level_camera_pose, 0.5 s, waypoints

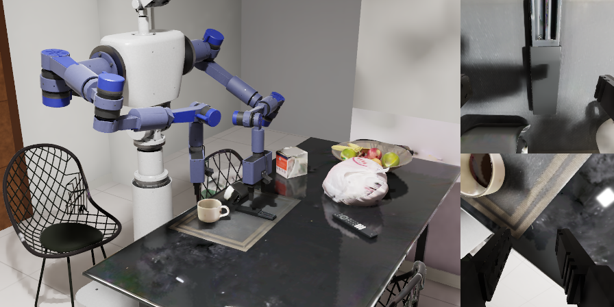R -113 709 1598, -2 99 12, 11 12 -99, 29. L 101 805 1771, 1 100 -2, -54 -1 -84, 82. Camera 891, 0 34 94, 100 0 0
R472677650498599512511512401029 L525701693501600498446499416082

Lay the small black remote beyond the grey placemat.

R472677650499599512511512401030 L526704691499600501448500415082
